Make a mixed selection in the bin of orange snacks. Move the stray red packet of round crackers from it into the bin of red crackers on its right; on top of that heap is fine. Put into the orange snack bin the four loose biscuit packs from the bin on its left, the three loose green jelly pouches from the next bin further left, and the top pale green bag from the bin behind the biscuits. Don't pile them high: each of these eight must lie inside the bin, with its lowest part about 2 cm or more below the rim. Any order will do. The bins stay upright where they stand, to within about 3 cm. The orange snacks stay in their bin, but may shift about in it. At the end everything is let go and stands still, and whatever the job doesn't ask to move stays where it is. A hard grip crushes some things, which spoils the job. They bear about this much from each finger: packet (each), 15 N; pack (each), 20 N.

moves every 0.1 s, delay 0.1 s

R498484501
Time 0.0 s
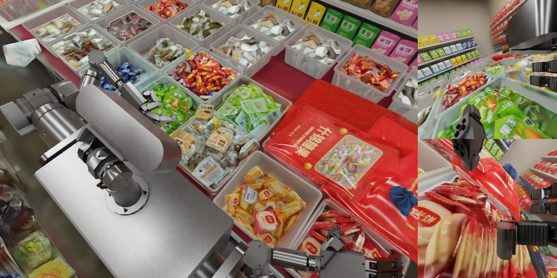C556 R610697286552559561424500565124e540699216 L450698428559538571577500436129e372684393

R498468501499499500500 L501497501
R492469500496489493500 L501497501
R487477497493481487500e505493448
R485487495491479484500e508487441
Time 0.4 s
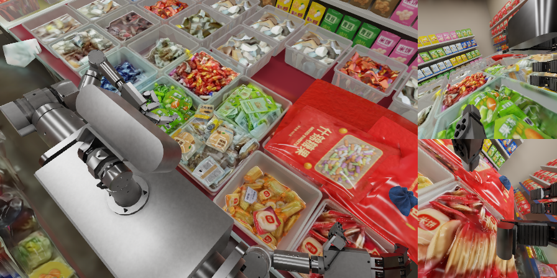C556 R606685286548558566416510553123e542698207 L450698428559538571577500436129e372684393

R485493494491480482500
R486498495490481481500
R487499496489481481500e527478458
R488501498488482482500e527477464
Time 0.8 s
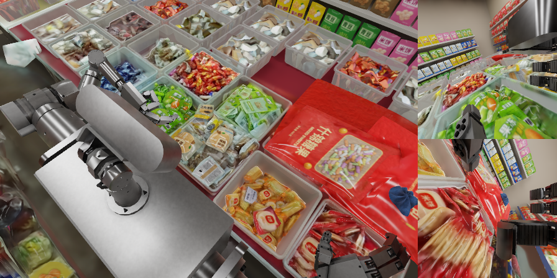C556 R600682284543554573411538524123e552690187 L450698428559538571577499437129e372684393

R489502499488482482500
R491503502487482482500
R491503505486483482500
R492503509484483483500
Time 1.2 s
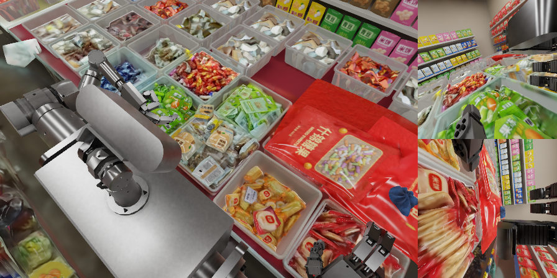C556 R595683284538557573422562493123e567679176 L450698428559537572577499437129e372684393

R493503511483483484500
R494503515482483486500
R494504519481484487500
R495503524479484489500
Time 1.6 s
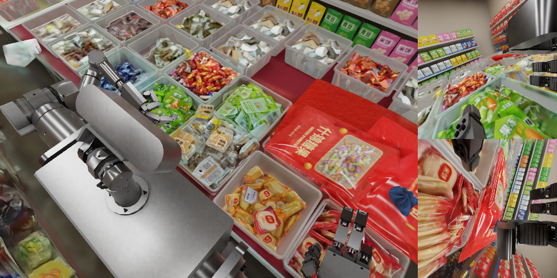C556 R591685291533568566443570457123e586664175 L450698428559537572577499437129e372684393

R495503526478485491500
R495503528478485494500
R495503530478486496500
R495502527481488498500
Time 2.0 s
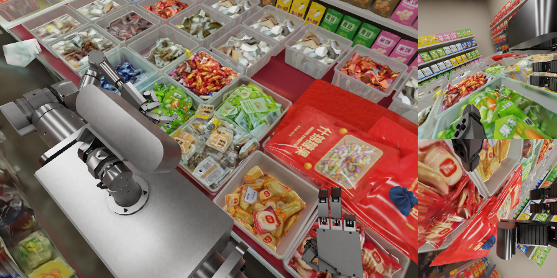C556 R588688302528584547462554425123e603648181 L450698428559537572577499437129e372684393

R495501523484490500500
R496500520486492500500
R496499518488493501500
R495499516489493503500
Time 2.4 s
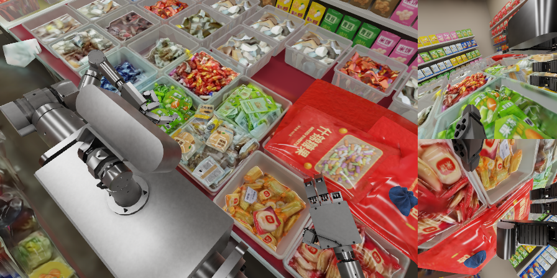C556 R585689311522593530473536410123e610641188 L450698428559537572577499437129e372684393

R495498515490492503500
R492498514489491504500
R490499513489491504500
R485498509489490506500
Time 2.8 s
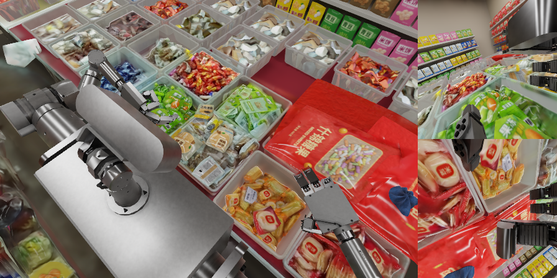C556 R580690316513598516484518403123e612643194 L450698428559537572577499437129e372684393

R482499505490489506500
R484499501493491504500
R487499499496494503500
R494499500498497501500
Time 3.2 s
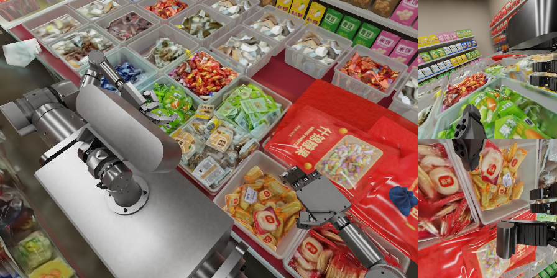C556 R574691316505600506496506400123e615642200 L450698428559537572577499437129e372684393

hold
R502497502
R502498501
R502498501
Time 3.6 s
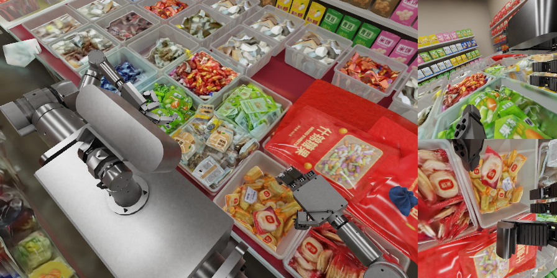C556 R572691316504600505498505400123e615642201 L450698428559537572577499437129e372684393

hold
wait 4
R486503494498494502500e495514500
R473507487495488504500e494521502
R462517487492484502500
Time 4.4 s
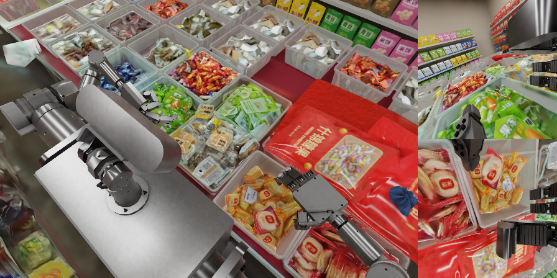C556 R567692313502600502506501400123e614646203 L450698428559537572577499437129e372684393

R460524492492481499500
R475526499497488498500e492530518
R488526503e487532505
R496516502
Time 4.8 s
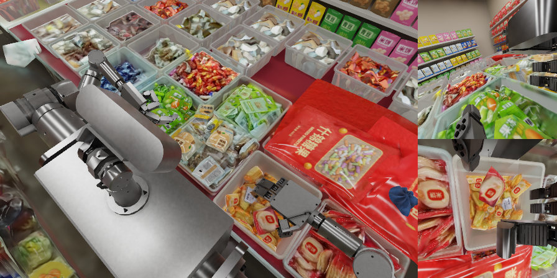C556 R556701311503600496522495403123e613654209 L450698428559537572577499437129e372684393

R498504500
hold
hold
hold
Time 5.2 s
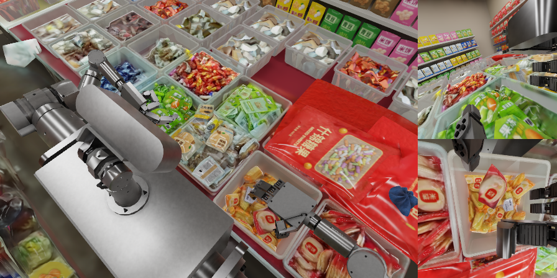C556 R556704311503600495522495403123e610659210 L450698428559537572577499437129e372684393

hold
R502517502494502504495
R504533503489503507495
R504539504488503507496
R503540504488503507492
R501532502494502504500e486522509
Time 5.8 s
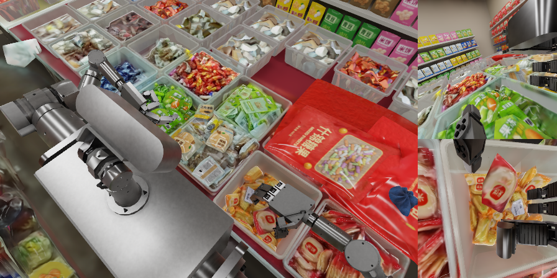C556 R558720313493597478519480404105e607665214 L450698428559537572577499437129e372684393

R499522501e486519502
R498517500
R499513500
R498506500499500501495
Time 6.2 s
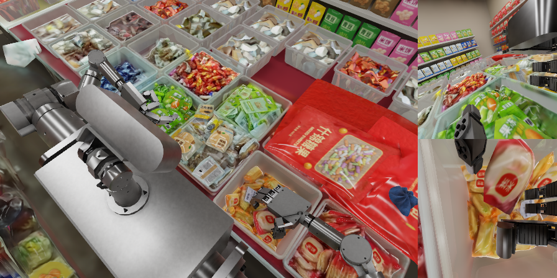C556 R558727313493597478518480404106e604670216 L450698428559537572577499437129e372684393

R496502500499500501495
R496501501500500500492
R497501501500500499492
R497501501499500499492
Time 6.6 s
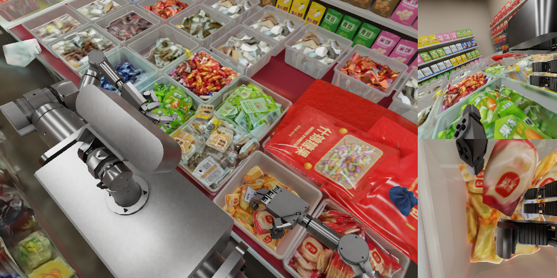C556 R556729313492597477518478404092e603671216 L450698428559537572577499437129e372684393

R497502501498499499492
R499501501499499499492
R501500500500500500492
R500500500500500500492
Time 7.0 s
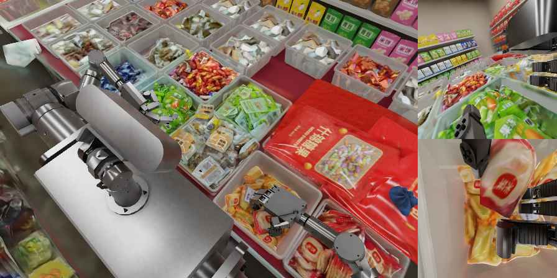C556 R556729314493597475519477405075e604671218 L450698428559537572577499437129e372684393

R500500500500500500492
hold
hold
hold
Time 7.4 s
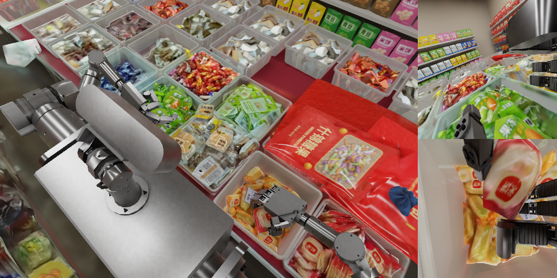C556 R556729314493597476519477404064e604670218 L450698428559537572577499437129e372684393

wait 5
R500495500
R500490500
R500478500
R500469500e508488497
